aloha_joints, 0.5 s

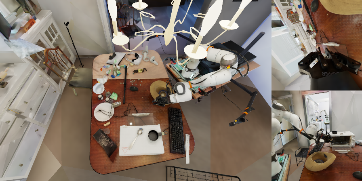R joints 97 68 -70 -129 -41 179 56, 605 195 192, 78 -41 -48, -23 52 -82, 27. Camera 991 578 1195, -24 -49 -84, -90 43 0
[1.686, 1.186, -1.229, -2.246, -0.708, 3.125, 0.972, 0.31]

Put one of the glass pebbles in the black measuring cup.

[1.480, 0.982, -1.170, -2.304, -0.739, 3.213, 0.898, 0.30]
